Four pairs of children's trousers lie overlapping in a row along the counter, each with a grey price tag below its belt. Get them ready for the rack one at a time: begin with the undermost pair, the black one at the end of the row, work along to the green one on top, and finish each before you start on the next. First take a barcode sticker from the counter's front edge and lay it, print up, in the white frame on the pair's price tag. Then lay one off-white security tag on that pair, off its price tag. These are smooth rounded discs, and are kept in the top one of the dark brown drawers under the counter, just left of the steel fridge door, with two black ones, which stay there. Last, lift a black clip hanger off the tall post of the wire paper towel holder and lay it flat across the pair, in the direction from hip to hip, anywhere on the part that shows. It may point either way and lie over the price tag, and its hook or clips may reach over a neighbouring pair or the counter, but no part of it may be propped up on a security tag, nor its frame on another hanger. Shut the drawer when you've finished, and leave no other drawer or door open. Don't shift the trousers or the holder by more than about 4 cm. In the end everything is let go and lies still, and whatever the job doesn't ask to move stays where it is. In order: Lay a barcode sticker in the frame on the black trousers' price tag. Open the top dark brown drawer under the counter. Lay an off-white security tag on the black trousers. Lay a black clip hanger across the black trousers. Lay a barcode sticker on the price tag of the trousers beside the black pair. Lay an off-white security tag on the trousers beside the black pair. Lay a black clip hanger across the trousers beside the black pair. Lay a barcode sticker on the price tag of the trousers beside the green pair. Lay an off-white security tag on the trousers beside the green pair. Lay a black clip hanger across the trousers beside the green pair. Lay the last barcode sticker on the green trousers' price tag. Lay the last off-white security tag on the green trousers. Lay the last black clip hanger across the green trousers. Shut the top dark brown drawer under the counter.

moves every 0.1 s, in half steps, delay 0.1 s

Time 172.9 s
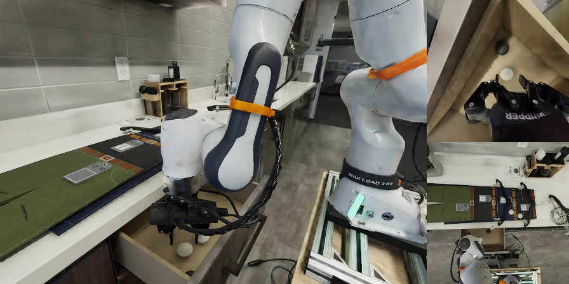C522 R485618355500600500400500494060e550460364

R504494499
R504494499
R504494499
R504494499
R504494499
R504494501
R504494501
R503502505500510500500
R503512509500520500500
R503538509500520500500
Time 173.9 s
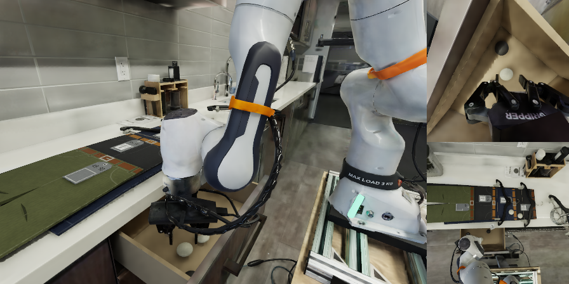C522 R485618355500600500400500495060e550461364

R503562509502516501500
R501568509502510501500
R498564506502508501500
R491548503501508503500
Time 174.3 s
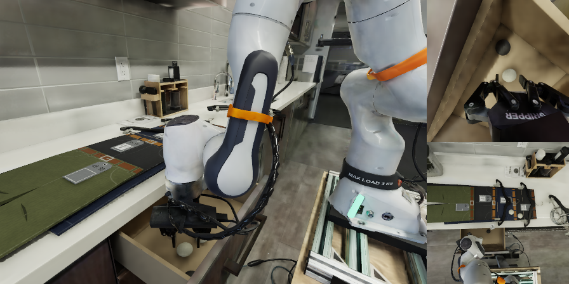C522 R487623356501600500400501500060e548463364

R485532501501506503500
R483520501501506503500
R484516499501506503500
R485514500501506503500
